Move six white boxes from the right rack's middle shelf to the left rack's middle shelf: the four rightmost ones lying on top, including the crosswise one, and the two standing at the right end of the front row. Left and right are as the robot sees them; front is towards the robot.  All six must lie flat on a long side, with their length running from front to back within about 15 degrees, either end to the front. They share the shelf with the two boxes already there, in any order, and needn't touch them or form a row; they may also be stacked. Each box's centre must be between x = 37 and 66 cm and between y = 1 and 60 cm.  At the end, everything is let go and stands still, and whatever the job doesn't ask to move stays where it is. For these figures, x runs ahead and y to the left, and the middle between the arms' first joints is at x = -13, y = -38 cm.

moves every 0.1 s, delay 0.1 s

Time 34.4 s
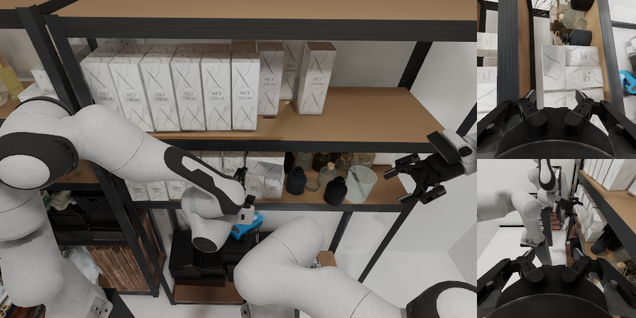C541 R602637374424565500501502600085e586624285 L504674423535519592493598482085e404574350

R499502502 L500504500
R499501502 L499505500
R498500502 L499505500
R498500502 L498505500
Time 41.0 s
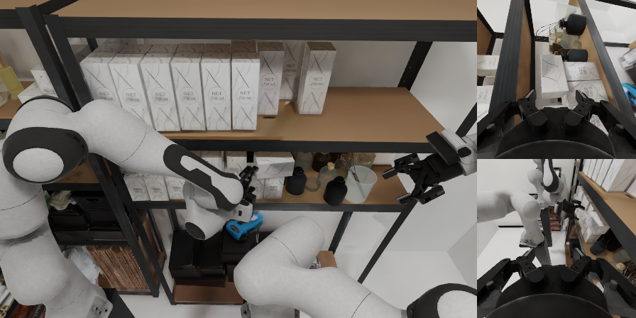C541 R601637375423564501502501600085e586625285 L514675425555520581489598483085e404575354

hold
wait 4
L501501510500503500500
L502501521501506500500
L506502527500505500500
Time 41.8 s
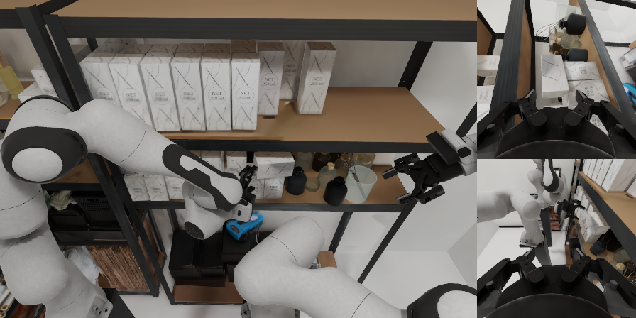C541 R601637375423564501502501600085e586625285 L513675425556519581488598485085e404575355

L511505531498503500500
L516506526497502499500
L521508521497502499500
L519511515497501499500
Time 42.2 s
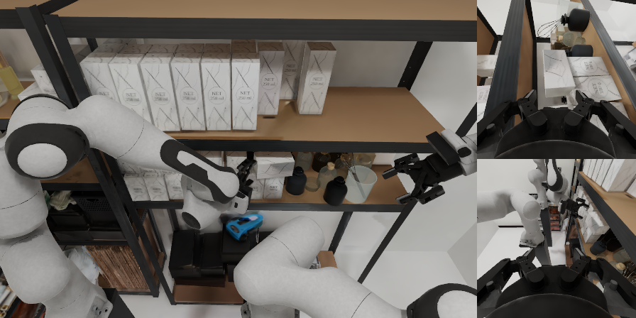C541 R601637375423564501502501600085e586625285 L513673432558518579488598487085e403576357

L516512510497501499500
L513519508497501500500
L512524507
L511522507
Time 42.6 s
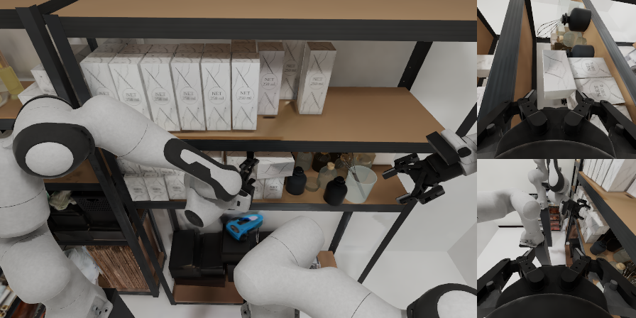C541 R601637375423564501502501600085e586625285 L515675433559518579488598486085e405577359

L511518508
L513512511
L515508514
L515506515
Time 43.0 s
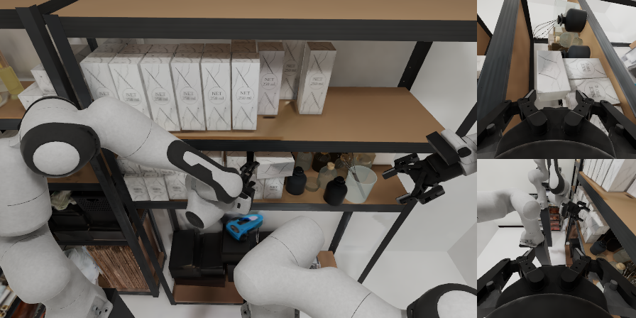C541 R601637375423564501501501600085e586625285 L516677434559519579487598486085e406578360

L514506513
L510505509504501495500
L508504505509501492500
L505505503511500491500
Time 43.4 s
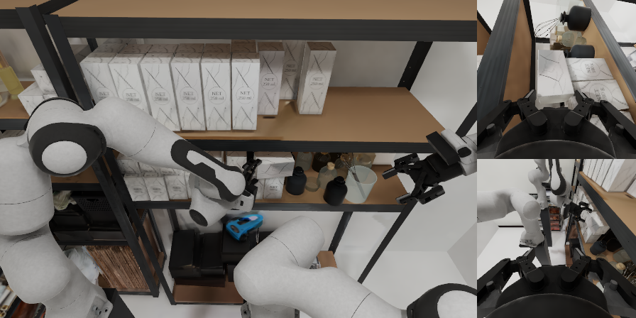C541 R601637375423564501501501600085e586625285 L518677437559515579490599488085e408580362

L503507499510500492500
L503507497506500494500
L503505497503501497500
L502504498
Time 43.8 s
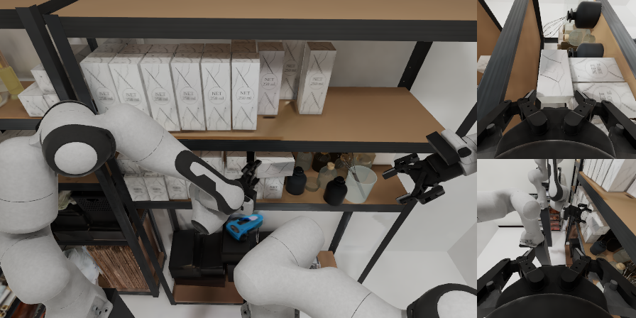C541 R601637375423564501501501600085e586625285 L519678437560503580498600498085e411583364

L501502500
L501502500
L501502500
L501503500
L500503500
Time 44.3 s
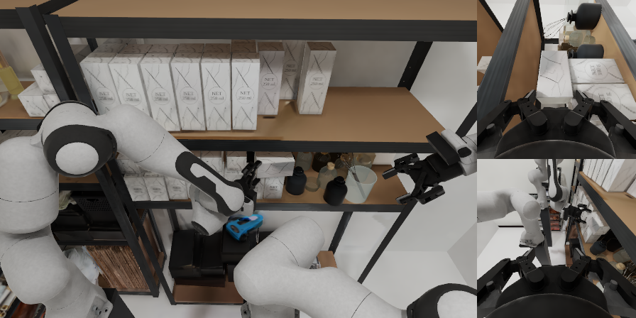C541 R601637375423564501501501600085e586625285 L519678437560503580498600498085e411583364

L500503500
L500502500
L500502501
hold
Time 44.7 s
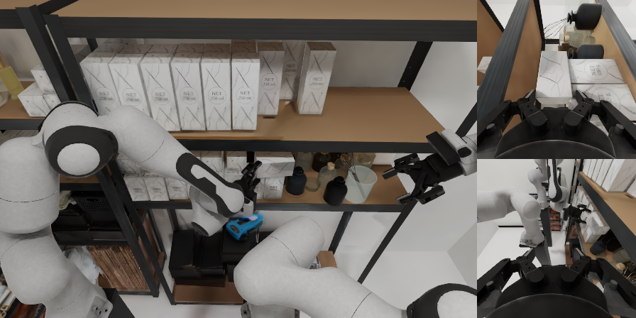C541 R601637375423564501501501600085e586625285 L519678437561502580498600498085e412583364

hold
hold
L500499501500500499470
L500498501501500499470
L500497497501500499471
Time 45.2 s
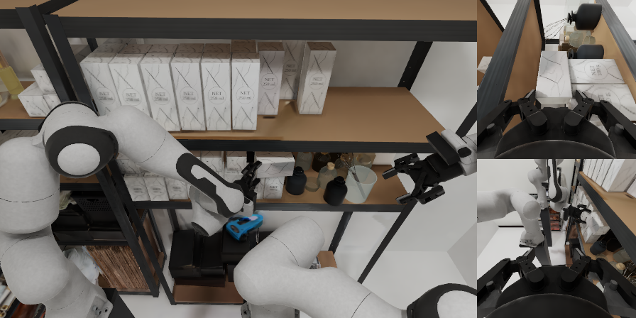C541 R601637375423564501501501600085e586625285 L520677437561500579500600500075e412583364

L498502495500499500480
L498500491500499500480
L498500485500499500480
L498500484
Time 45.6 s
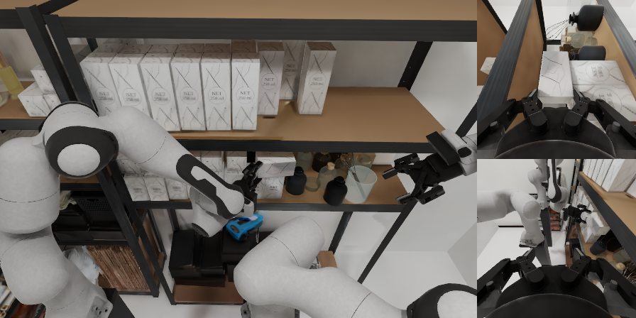C541 R601637375423564501501501600085e586625285 L520677436561500579500600500075e412583364

L498500484
L498501486499499501514
L498502488499499501510
L497504489499499501510e503498491
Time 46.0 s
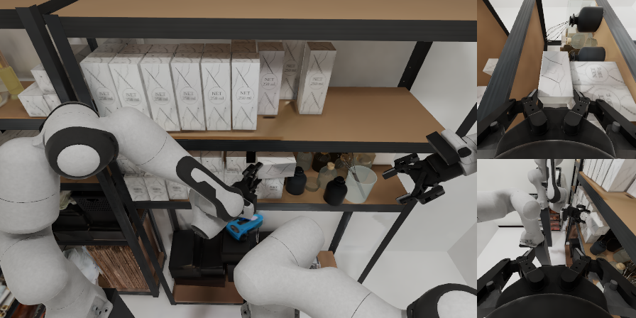C541 R601637375423564501501501600085e586625285 L520677435561499579500600501077e413583364

L497506489499499501505e504499492
L497504492
L496503495498497500500
L497502498498497500500
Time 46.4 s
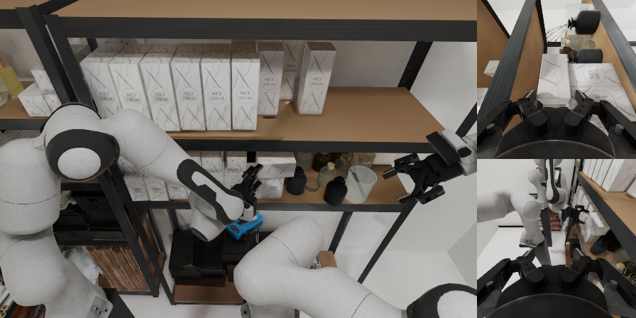C541 R601637375423564501501501600085e586625285 L520678433562499578500600502085e414583362

L499502500498497500500
L501502504498497500500
L503502508498497500500
L503503508498497500500
L504503506498498500500
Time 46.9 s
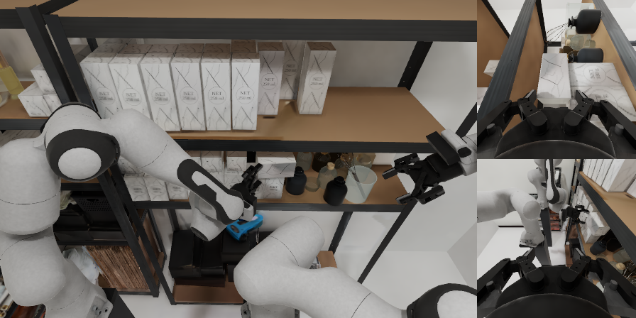C541 R601637375423564501501501600085e586625285 L520678434562499579500600502085e414583363

L504503504498498500500
L503503503498498501500
L503503502498498501500
L503503502498498501500
L503503502498498501500
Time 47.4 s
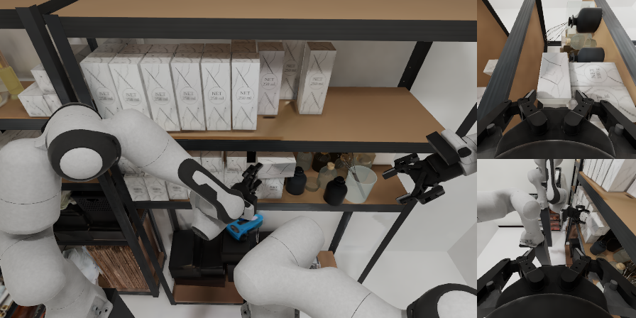C541 R601637375423564501501501600085e586625285 L520678435562498579500600502085e414584363

L502503502
L501503501
L500503500
L500503500
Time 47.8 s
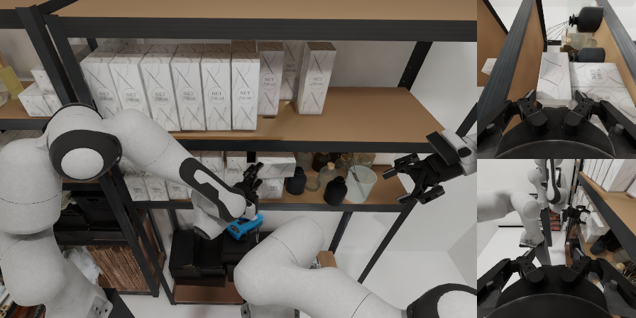C541 R601637375423564501502501600085e586625285 L521678435561499579501600500085e414584363

L500503499
L500503499
L500503499
L500503499
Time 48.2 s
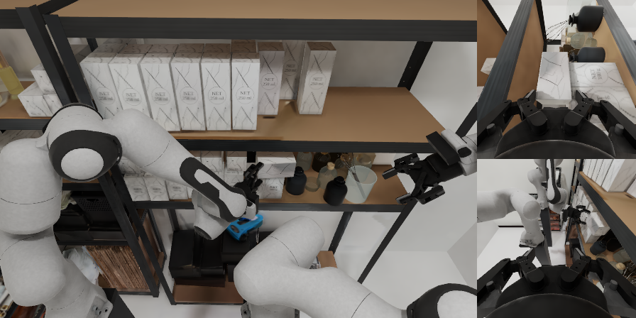C541 R601637375423564501502501600085e586625285 L521678435560499580500600500085e414584363

L500501499
L500498499
L501498500
L501497501
L502497503
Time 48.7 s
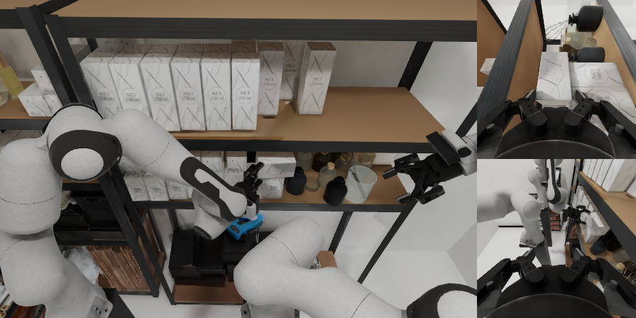C541 R601637375423564501502501600085e586625285 L521678435560500580500600500085e414584363

L503497505
L502497505
L501497504
L499497503
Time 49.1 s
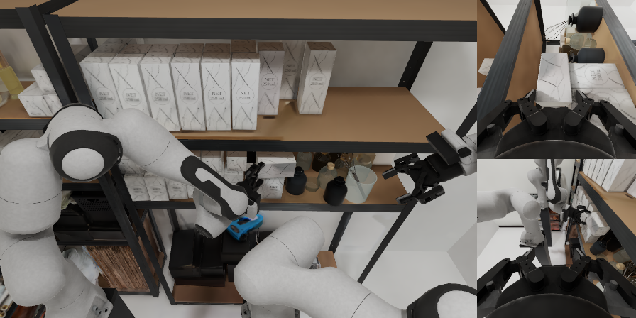C541 R601637375423564501502501600085e586625285 L522678436560501580500600499085e415584363

L499497503
L498497503
L498497503
L498497503
L498497502
L499497502
L500497501
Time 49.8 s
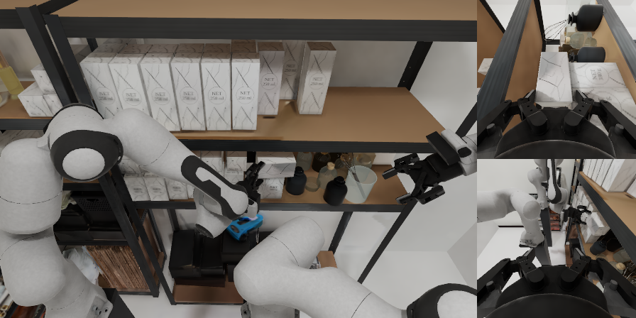C541 R601637375423564501502501600085e586625285 L522678436560501580499600500085e415584363

L500497500
L501497499
L501498498
L501498498
L501498498
L501498498
L501498498
L500498498
L500498499
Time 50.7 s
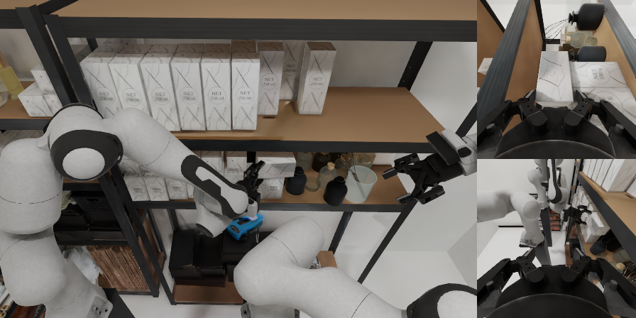C541 R601637375423564501502501600085e586625285 L522678437560501580499600500085e414584363

hold
hold
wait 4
L500498499500501500470
L500498499500501500470
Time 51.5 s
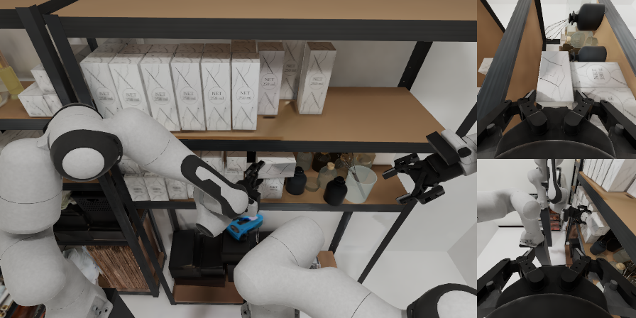C541 R601637375423564501502501600085e586625285 L522677437560500580499600500084e414584363

L499497499500500500471
L497497501499500500480
L496489495500499500480
L496482488500499500480
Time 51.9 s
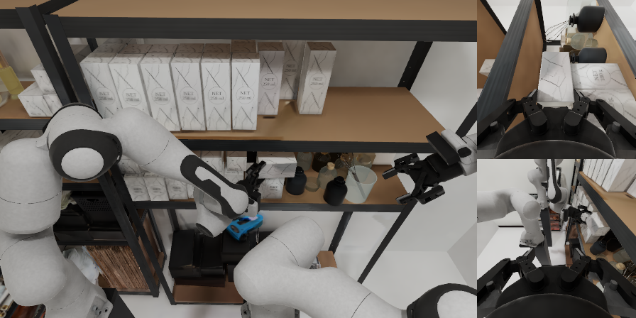C541 R601637375423564501502501600085e586625285 L523677436561501579499600500075e414584363

L494477469
L492474452
L492471438497499500490
L493470431494499501490
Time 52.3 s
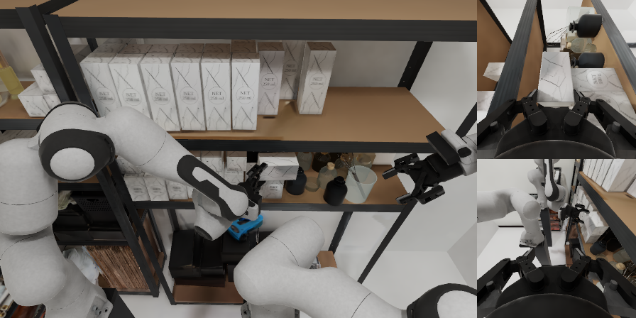C541 R601637375423564501502501600085e586625285 L523674426562503579498600498075e411580358

L504468437482499505490
L515467446471498509490
L525466464464497512490
L535465480462497512490
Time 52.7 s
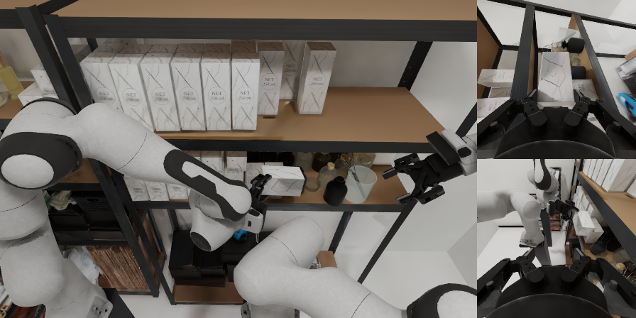C541 R601637375423564501502501600085e586625285 L524670409560525576488597478075e405575351

L538471494465497510490
L537483504468497509490
L531493507471497510490
L527500504472498510490
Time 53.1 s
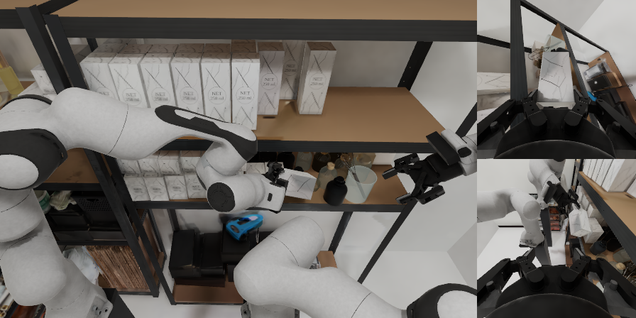C541 R601637375423564501502501600085e586625285 L533659404550561562475578443075e401573350

L522501498471500512490
L518498492471503512490
L502493489471507516490
L498492490478506512490
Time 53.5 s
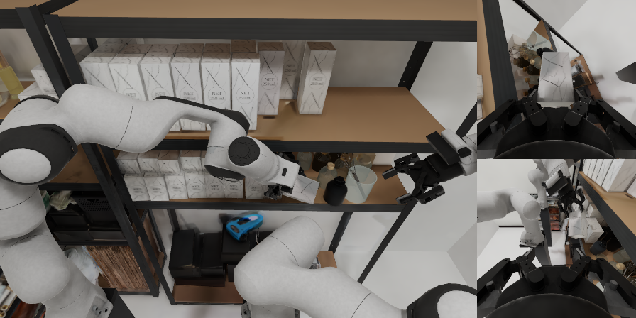C541 R601637375423564501502501600085e586625285 L535660404541581543465557426075e402574353

L487489486478509514490
L464488480479515517490
L442486473478522521490
L424482473483524519490
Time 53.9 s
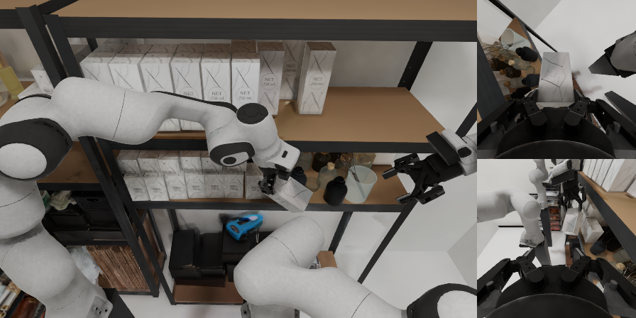C541 R601637375423564501502501600085e586625285 L526658400525595516443528423075e399573352

L413480472488523517490
L407482472492515514490
L402487470495508513490
L399490472497498512490
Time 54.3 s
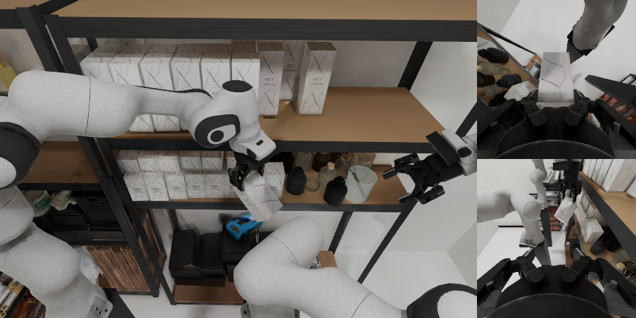C541 R601637375423564501502501600085e586625285 L504653396511599502425510434075e391569343

L397491474498492510490
L398490477498484508490
L399490478499479506490
L401491478499473504490
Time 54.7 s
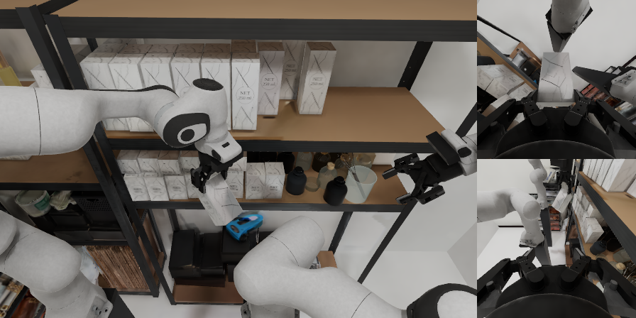C541 R601637375423564501502501600085e586625285 L470651392494600501431497427075e379568320

L404492477499468503490
L406494476500463502490e466528424
L408495476501459501490e473534425
L409496478502455500490
